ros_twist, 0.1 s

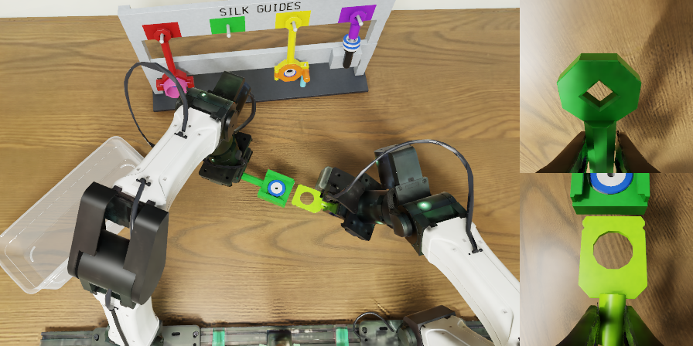R 243 -103 106, 24 55 -80, 91 -41 -1, 15. L 319 75 84, -8 -19 -98, 91 -41 0, 14. Camera 43 39 904, 32 -1 -95, -2 -100 0

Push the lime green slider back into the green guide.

right_twist: {linear: {x: 0.004, y: 0.028, z: -0.002}, angular: {x: 0.00, y: 0.00, z: 0.00}}
right_gripper: {position: 0.000}
left_twist: {linear: {x: 0.000, y: 0.000, z: 0.000}, angular: {x: 0.00, y: 0.00, z: 0.00}}
left_gripper: {position: 0.000}
